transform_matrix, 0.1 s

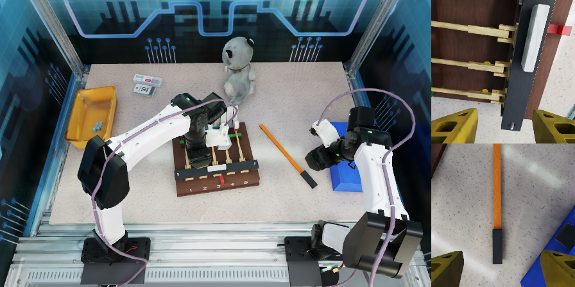R 250 -311 150, 36 23 -90, 54 -84 0, 60. L 253 57 142, 1 -4 -100, -96 -27 0, 41. Camera -173 7 956, 50 0 -87, -1 -100 0
right matrix: 0.762 0.538 0.360 0.250 0.486 -0.843 0.232 -0.311 0.428 -0.002 -0.904 0.150; gripper: 0.060
left matrix: 0.272 -0.962 0.013 0.253 -0.961 -0.273 -0.035 0.057 0.037 -0.002 -0.999 0.142; gripper: 0.041

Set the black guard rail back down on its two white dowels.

left matrix: 0.360 -0.933 0.020 0.249 -0.931 -0.360 -0.053 0.097 0.057 0.001 -0.998 0.155; gripper: 0.042
